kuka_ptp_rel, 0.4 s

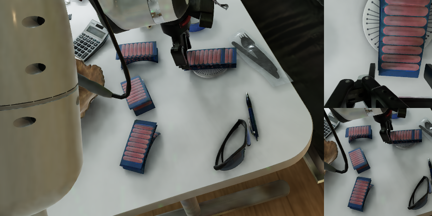R joints -11 37 13 -111 -13 149 -85, 618 14 36, 1 -2 -100, -100 -7 -1, 70. Camera -17 -219 717, 54 31 -78, 18 -95 -25

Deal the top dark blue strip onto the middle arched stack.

PTP_REL {A1 0.49, A2 -0.13, A3 -0.47, A4 -0.09, A5 0.41, A6 0.12, A7 -0.25}
GRIP(70.0)
